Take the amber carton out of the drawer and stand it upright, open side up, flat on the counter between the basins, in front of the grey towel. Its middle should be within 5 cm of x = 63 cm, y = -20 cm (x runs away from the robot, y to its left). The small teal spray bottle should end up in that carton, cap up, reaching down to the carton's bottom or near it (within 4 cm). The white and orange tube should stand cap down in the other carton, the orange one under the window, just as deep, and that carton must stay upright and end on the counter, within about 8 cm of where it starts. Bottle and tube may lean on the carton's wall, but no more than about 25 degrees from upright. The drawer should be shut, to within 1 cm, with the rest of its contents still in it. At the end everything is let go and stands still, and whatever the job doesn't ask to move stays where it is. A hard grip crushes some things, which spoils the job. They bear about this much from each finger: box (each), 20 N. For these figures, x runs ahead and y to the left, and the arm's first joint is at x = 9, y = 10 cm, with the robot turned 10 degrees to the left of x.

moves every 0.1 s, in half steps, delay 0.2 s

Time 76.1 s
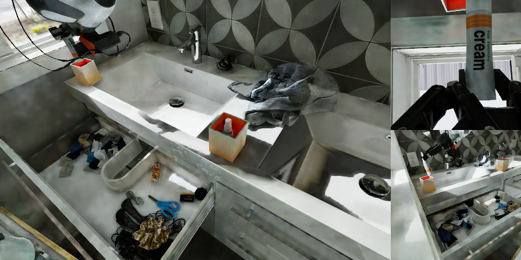C544 R382561440427541555439497421036e388478307

R503498512519506516490
R507500508515506511490
R512502503510506507490
R514502502507504503490
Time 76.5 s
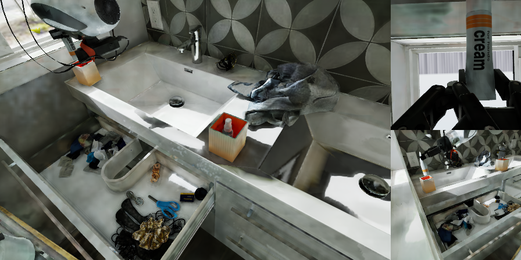C544 R381561442425531558438498421036e389479309

R515500500506504501490
R515500500506504501490
R515502500506506501490
R513502500504504500490
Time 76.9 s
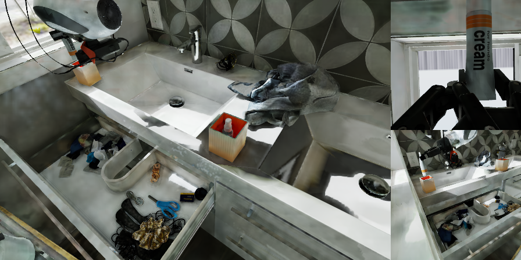C544 R381561442425530559438498421036e390479309

R510504498
R504502500
hold
hold
